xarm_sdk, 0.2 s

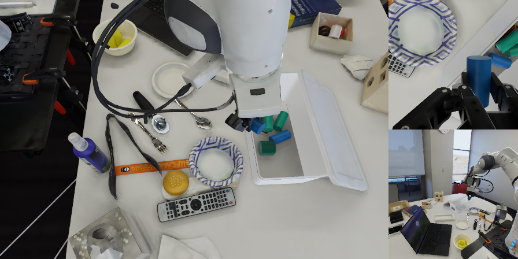R 683 -289 192, 18 0 -98, 74 66 14, 29. Camera 537 -553 689, 3 45 -89, 100 -6 0
arm.set_servo_cartesian([683.3, -289.1, 191.5, 172.1, 7.1, 131.1])
arm.set_gripper_position(278)

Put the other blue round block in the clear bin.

arm.set_servo_cartesian([736.2, -263.5, 219.5, 176.5, 10.2, 150.2])
arm.set_gripper_position(0)
